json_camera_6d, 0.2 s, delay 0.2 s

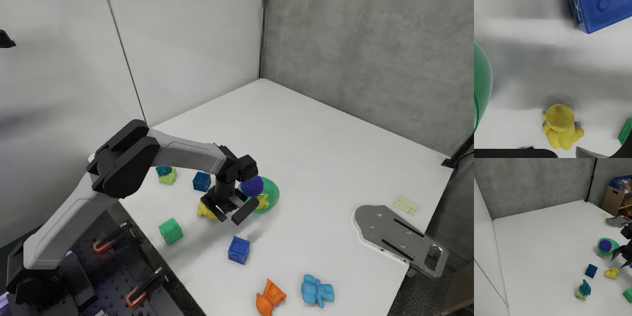R -77 147 799, -8 65 76, -69 51 -51, 61. Camera 741, 1 -73 -69
{"arm": {"position": [-0.077, 0.147, 0.799], "rotation": [0.719, 0.564, -0.406, -0.690, 0.513, -0.511], "gripper": 0.061}}

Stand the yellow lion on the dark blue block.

{"arm": {"position": [-0.086, 0.153, 0.793], "rotation": [0.776, 0.541, -0.323, -0.628, 0.618, -0.474], "gripper": 0.060}}
